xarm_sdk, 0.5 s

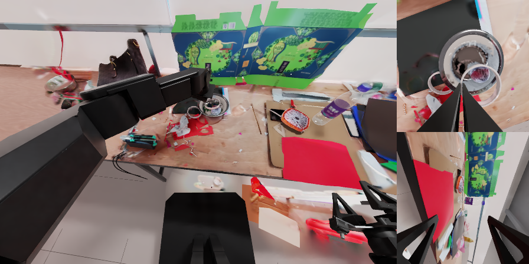R 250 -415 141, 97 -7 -24, 24 -2 97, 95. L 673 1 99, 22 -18 -96, -35 -93 10, 3. Base. Camera 216 28 566, 50 2 -86, 0 -100 -2
right.set_servo_cartesian([249.8, -415.3, 141.4, 103.7, -0.3, 85.8])
right.set_gripper_position(810)
left.set_servo_cartesian([673.0, 0.6, 98.8, 174.0, -15.6, -18.7])
left.set_gripper_position(26)
base.move(0.0, 0.0, 0.0)

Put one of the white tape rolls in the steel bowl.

right.set_servo_cartesian([249.8, -415.4, 141.3, 103.7, -0.2, 85.8])
right.set_gripper_position(818)
left.set_servo_cartesian([679.5, -15.3, 83.8, 173.6, -15.5, -18.0])
left.set_gripper_position(0)
